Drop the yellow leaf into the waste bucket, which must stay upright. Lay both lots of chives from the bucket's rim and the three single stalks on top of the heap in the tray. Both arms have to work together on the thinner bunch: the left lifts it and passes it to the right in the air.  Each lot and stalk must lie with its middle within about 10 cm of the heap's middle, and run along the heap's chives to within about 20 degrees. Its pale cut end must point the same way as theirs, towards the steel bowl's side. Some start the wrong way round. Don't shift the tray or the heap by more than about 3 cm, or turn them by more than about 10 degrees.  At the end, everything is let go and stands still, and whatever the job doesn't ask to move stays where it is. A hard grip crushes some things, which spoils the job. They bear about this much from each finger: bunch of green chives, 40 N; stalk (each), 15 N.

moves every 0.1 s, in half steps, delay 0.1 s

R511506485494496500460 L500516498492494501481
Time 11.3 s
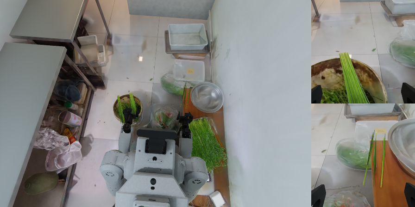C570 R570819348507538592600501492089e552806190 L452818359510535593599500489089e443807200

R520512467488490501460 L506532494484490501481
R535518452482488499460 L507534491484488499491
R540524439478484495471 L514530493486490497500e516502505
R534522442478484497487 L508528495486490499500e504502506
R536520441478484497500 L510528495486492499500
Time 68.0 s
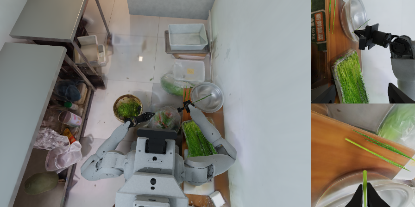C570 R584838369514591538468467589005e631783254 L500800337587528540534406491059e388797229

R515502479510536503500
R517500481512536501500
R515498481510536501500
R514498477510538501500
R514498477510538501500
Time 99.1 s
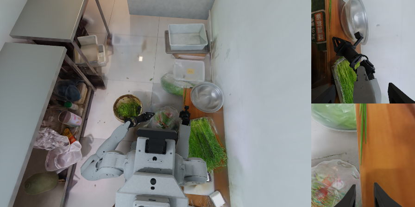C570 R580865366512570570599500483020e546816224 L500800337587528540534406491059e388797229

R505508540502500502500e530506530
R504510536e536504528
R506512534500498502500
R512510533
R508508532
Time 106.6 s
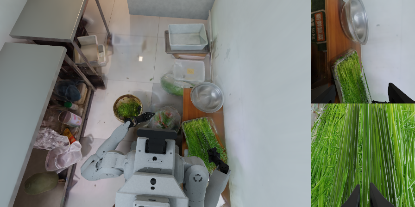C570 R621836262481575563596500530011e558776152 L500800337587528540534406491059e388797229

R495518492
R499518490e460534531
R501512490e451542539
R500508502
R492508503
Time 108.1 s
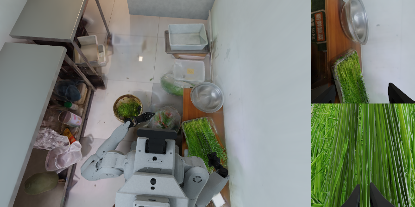C570 R621844257480574564595500530011e544786162 L500800337587528540534406491059e388797229

R498496502
hold
hold
hold
hold
R500500500500498500510
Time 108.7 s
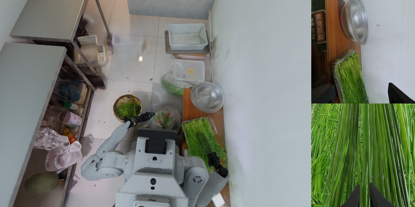C570 R621843257480574564595500530011e544786162 L500800337587528540534406491059e388797229

R500498500500498500510
R500498500500500500506
R500498500e487514517
R500474504e487512515
R501454510
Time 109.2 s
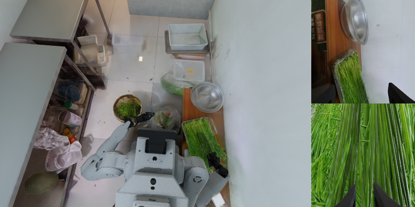C570 R621842257480575564595500531020e543787163 L500800337587528540534406491059e388797229

R499432510500498500531
R502422506500500498531
R502416506500500498517e504502502
R502418502e506504504
R502452504
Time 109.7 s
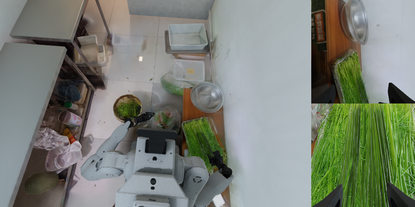C570 R622823258480575564595499530049e543787163 L500800337587528540534406491059e388797229

R498484504
hold
hold
hold
hold
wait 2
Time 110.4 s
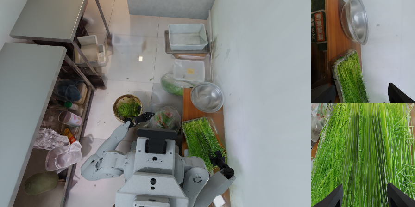C570 R621821259481574564595499530049e543787163 L500800337587528540534406491059e388797229

hold
hold
hold
hold
hold
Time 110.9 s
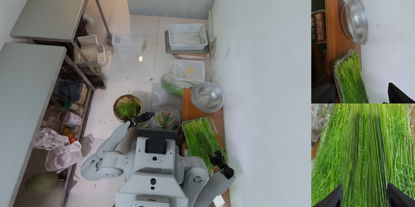C570 R621821259481574564595499530049e543787163 L500800337587528540534406491059e388797229

hold
hold
hold
hold
hold
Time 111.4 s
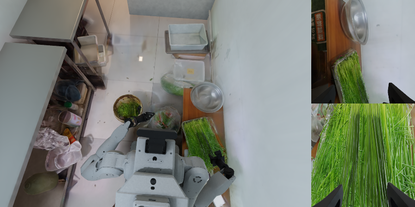C570 R621821259481574564595499530049e543787163 L500800337587528540534406491059e388797229

done
